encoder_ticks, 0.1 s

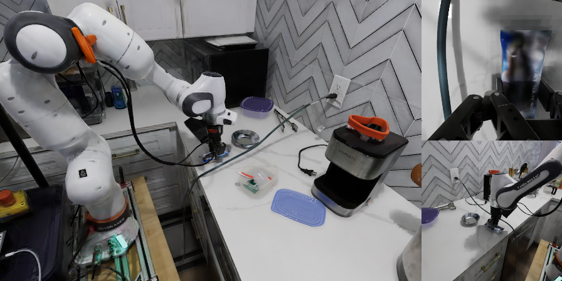R joints -3 -13 10 -148 3 137 2, 431 55 23, 0 0 -100, -4 100 0, 44. Camera 116 -560 583, 36 74 -58, 89 -45 -2
2015,1896,2165,370,2086,3604,2066,44

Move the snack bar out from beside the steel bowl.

2015,1898,2166,375,2084,3599,2068,4
